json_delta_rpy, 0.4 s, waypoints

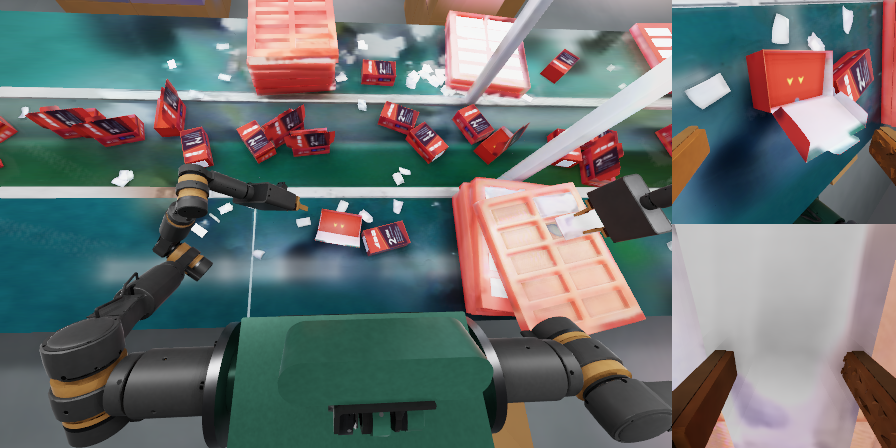R 312 -685 218, 1 0 -100, -98 -19 0, 45. L 374 129 180, 4 -63 -77, -24 -76 61, 72. Camera 108 45 857, 30 -5 -95, -2 -100 5

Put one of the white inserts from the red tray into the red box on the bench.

{"right": {"position": {"x": 51.7, "y": 146.2, "z": 30.5}, "rotation": {"roll": -2.0, "pitch": 8.9, "yaw": 2.4}, "grip": 0.00}, "left": {"position": {"x": -0.1, "y": 0.0, "z": -0.3}}}
